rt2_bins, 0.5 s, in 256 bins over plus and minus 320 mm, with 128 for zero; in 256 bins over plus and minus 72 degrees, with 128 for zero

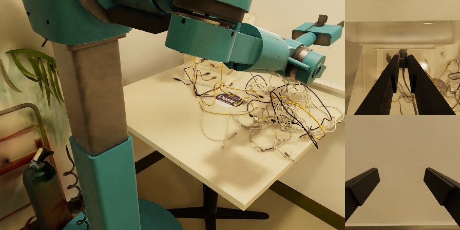R 897 -254 318, 99 -4 15, -6 -99 11, 71. L 726 174 186, 38 10 -92, 24 -97 -1, 14. Camera -332 -653 616, 59 61 -53, 72 -69 0

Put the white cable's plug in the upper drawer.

0 128 128 128 128 128 128 0 128 128 121 128 128 128 141
